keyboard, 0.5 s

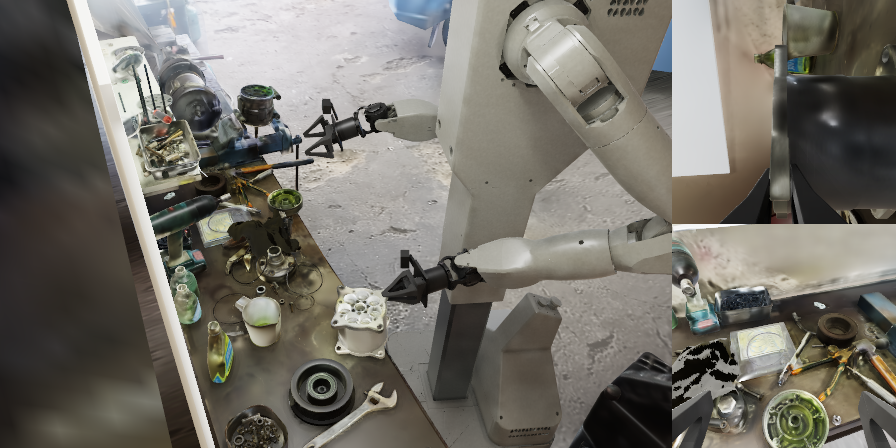R -78 820 1332, -94 33 -9, -9 0 100, 89. L 118 943 865, -94 9 -32, 8 100 4, 11. Camera 1059, 0 64 77, 100 0 0

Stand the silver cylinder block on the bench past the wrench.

L> d3 r21 x11
